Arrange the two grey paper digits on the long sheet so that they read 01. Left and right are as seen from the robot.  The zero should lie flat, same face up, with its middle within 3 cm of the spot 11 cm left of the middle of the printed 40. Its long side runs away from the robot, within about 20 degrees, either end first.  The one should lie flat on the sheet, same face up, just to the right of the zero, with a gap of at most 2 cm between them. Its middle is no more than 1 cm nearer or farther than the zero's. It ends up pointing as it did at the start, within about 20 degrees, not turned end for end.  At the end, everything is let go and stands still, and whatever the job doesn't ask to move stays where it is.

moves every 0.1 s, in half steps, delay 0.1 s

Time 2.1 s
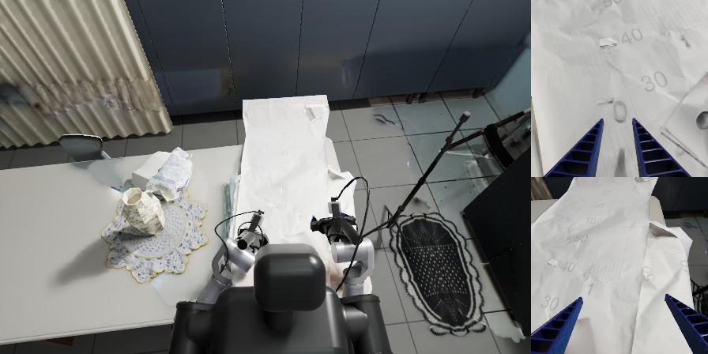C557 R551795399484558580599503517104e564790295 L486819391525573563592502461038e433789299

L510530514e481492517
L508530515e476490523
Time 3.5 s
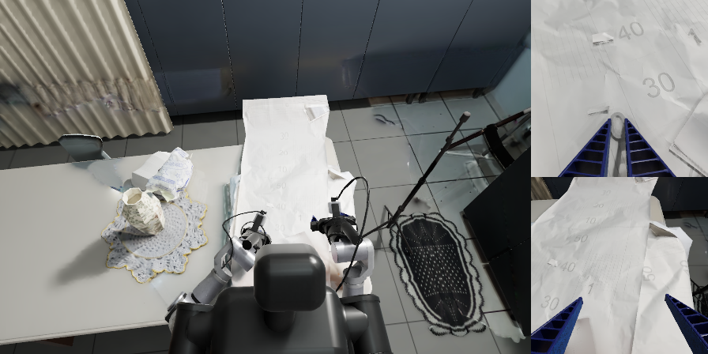C557 R551795399484558580599503517104e564790295 L488825394526573563591501460019e427786305

L492466523
L490470525
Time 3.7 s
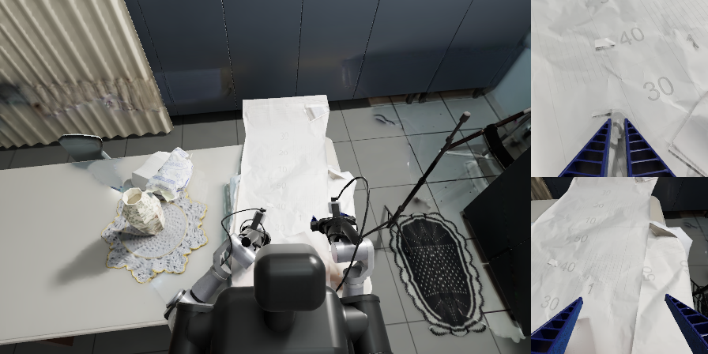C557 R551795399484558580599503517104e564790295 L488822396527573562591501459019e427785308

L494482515
L495492507
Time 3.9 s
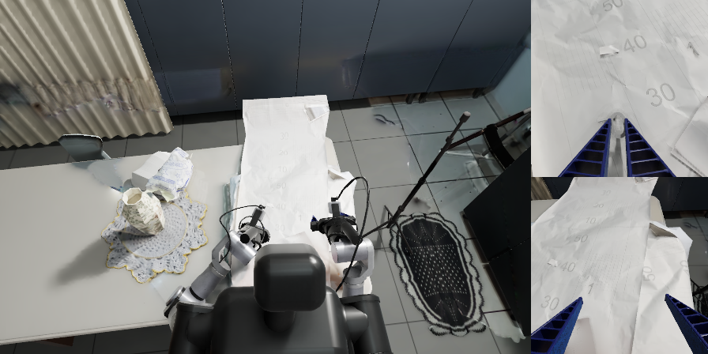C557 R551795399484558580599503517104e564790295 L487820397527573563591501459019e426784309

L496498501
L498498502
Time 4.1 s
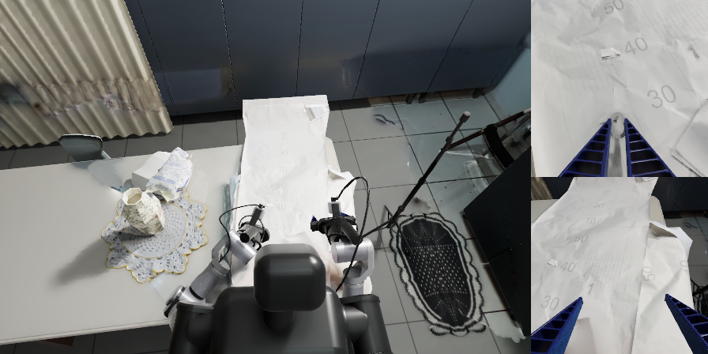C557 R551795399484558580599503517104e564790295 L487820397527573563591501459019e426784310

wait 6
L495494518500494500500
L491488535500490500500
L488482563500482500500
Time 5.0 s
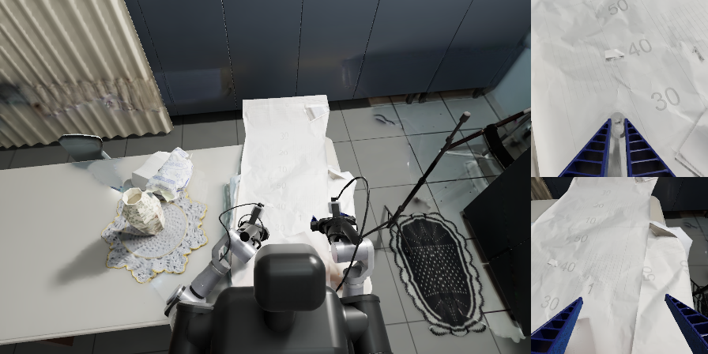C557 R551795399484558580599503517104e564790295 L486819401524573564593501463019e428783312

L481484584500476500500
L483496584500476500500
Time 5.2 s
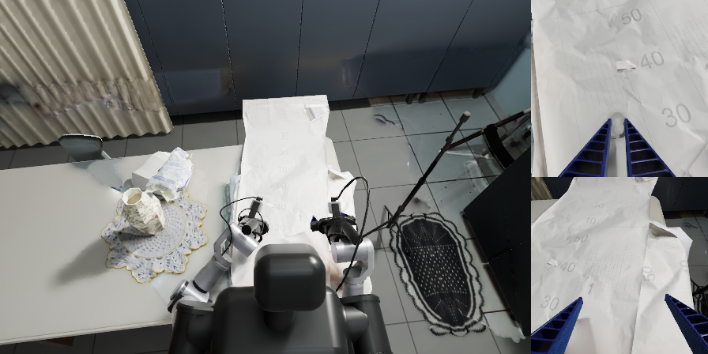C557 R551795399484558580599503517104e564790295 L484817409519573566596502471019e431782317

L482510578500478500500
L490524553500484500500e515478537
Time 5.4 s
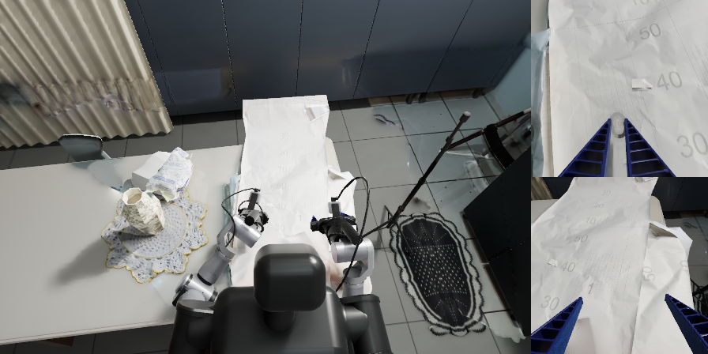C557 R551795399484558580599503517104e564790295 L482818416514573567597502477019e434780320

L493532535500486502500e504482527
L498532516500494502500
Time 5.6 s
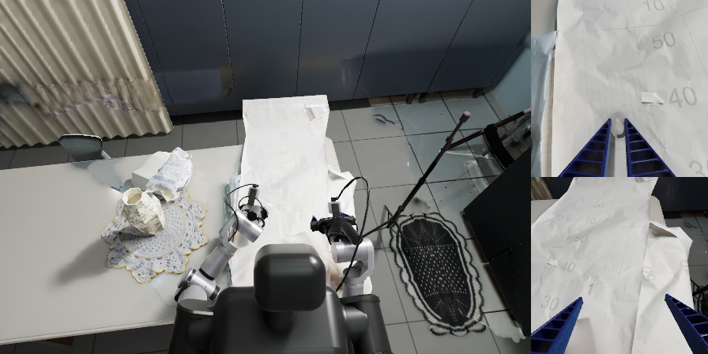C557 R551795399484558580599503517104e564790295 L481821421509573568599502485019e436778324

L501522506
L502514500500500500514
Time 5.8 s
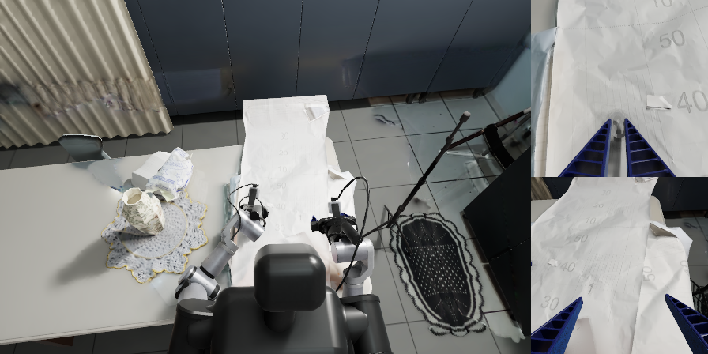C557 R551795399484558580599503517104e564790295 L481823422509573568599502485019e436778325

L502508498498500502513
L504502499500500500508e491492509
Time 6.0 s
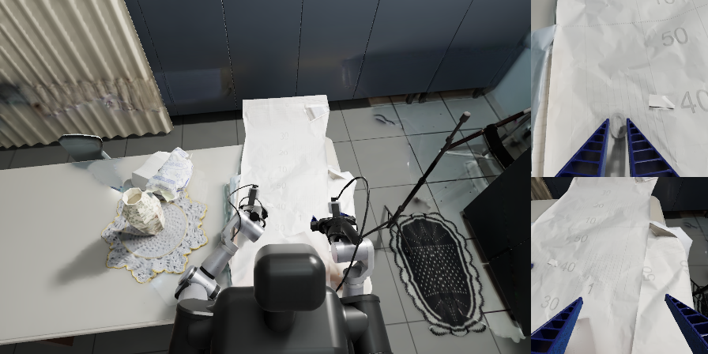C557 R551795399484558580599503517104e564790295 L480824422509573568599502485031e436777325

L504500499e489492508
hold
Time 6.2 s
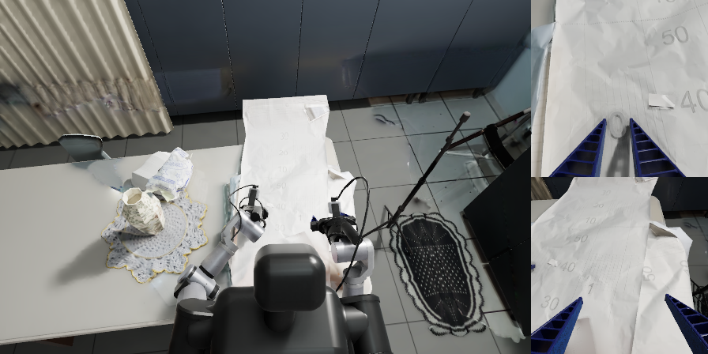C557 R551795399484558580599503517104e564790295 L480824422508573568599502485031e435777325

L504498501
L500500500
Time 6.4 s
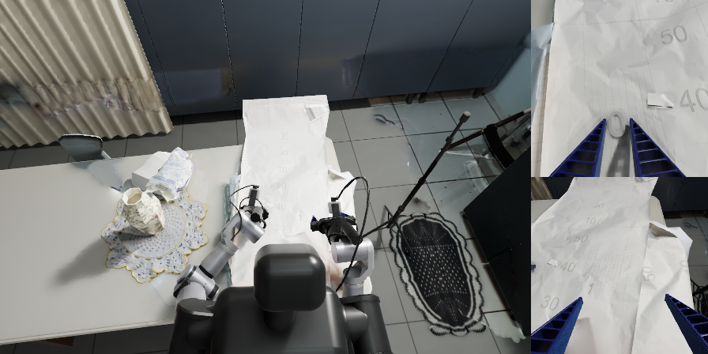C557 R551795399484558580599503517104e564790295 L481824422509573568599502485031e435777325

L500500500
hold
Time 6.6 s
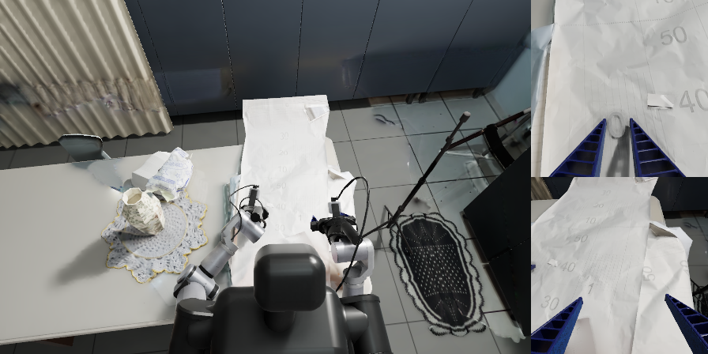C557 R551795399484558580599503517104e564790295 L481824422509573568599502485031e435777325

hold
hold
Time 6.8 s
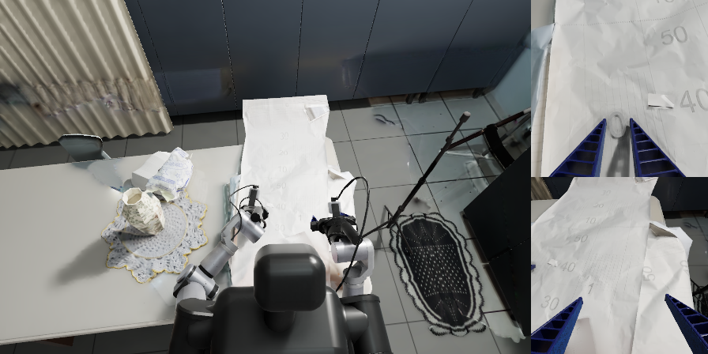C557 R551795399484558580599503517104e564790295 L481824422509573568599502485031e435777325

R490510502498504500460 L498484500
R479520505494508499460 L496468499
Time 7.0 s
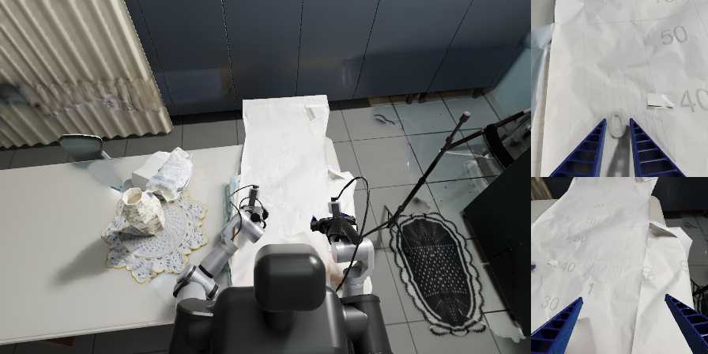C557 R551795399486559580599503515090e563790295 L481824422509573568599502485031e434777326

R454536509490510499460e493498517 L473448494502500498529
R440548511488516498460e492496525 L451438487504500499529
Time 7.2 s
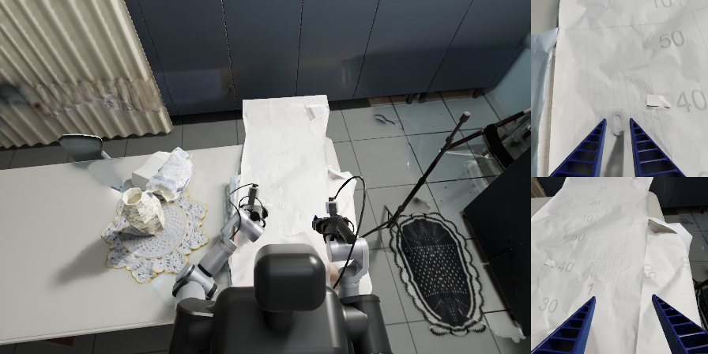C557 R548799400490562578599504509059e561790297 L479818421510573568599502484044e431776325

R425558513484518496461 L416444477506498499516
R448536508490508499477e482496528 L444472483e449498476
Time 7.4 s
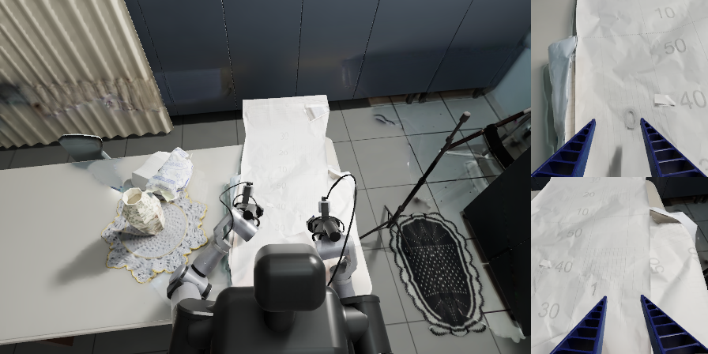C557 R543803401496565576600502503036e560790298 L473813420509572569599502485059e427775324

R444538508488510498492e485492534 L430476479504498499500
R473528508492510497500e496494528 L458480484e459496476
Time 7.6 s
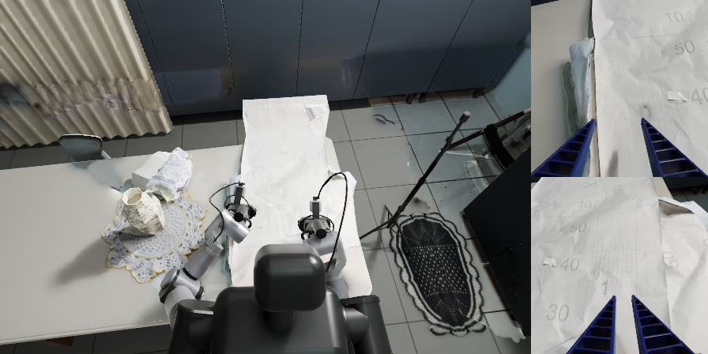C557 R538808403502568573600502496021e557789302 L466810417510570570599501485060e420775321

R452530507492504499500 L430480483504498499500
R485520508494508497500e504494525 L458488486e465496475
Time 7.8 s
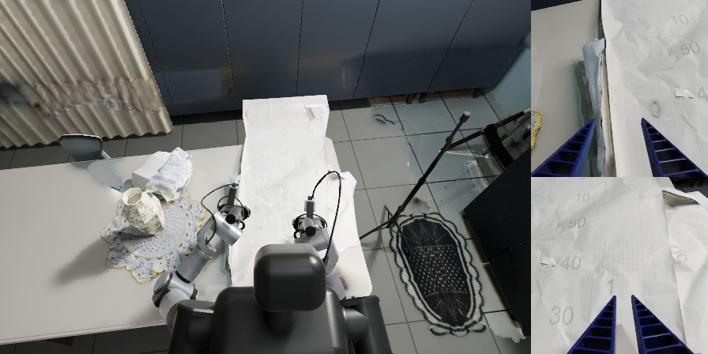C557 R534810403502570572600502496021e556789305 L461808416510569571599501485060e416775319

R465530507492508499500e499490534 L430484481
R478532513494508497500 L431476477504502499500
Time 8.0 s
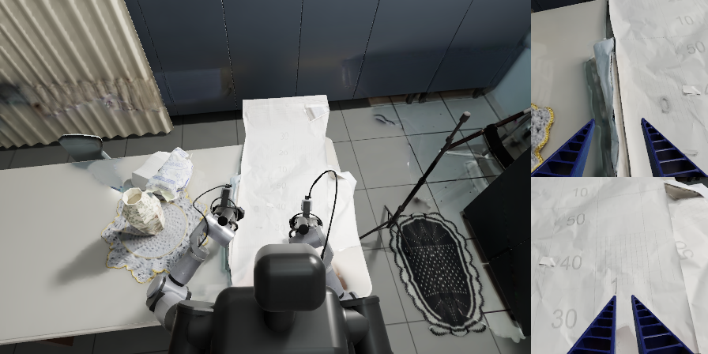C557 R531812404505571570600502492021e556788307 L456807414511569572599500485060e411774315

R474532510494502499500 L418474480506498499500
R493516507e519492523 L446482482
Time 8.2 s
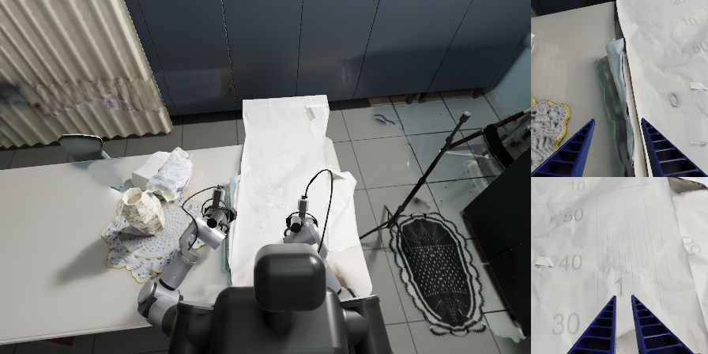C557 R528817405507573568599501489021e555787310 L446804412511567573599500485060e405772310

R498506502e535490523 L459484488
L481490495
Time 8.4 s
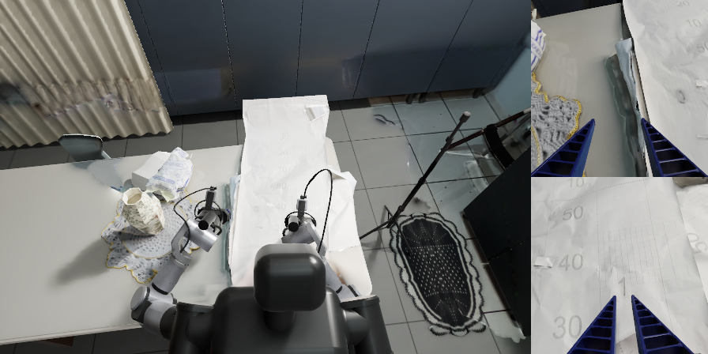C557 R528817406507573568599501489021e557786312 L442802410511567573599499485060e402771308

L492496499
hold
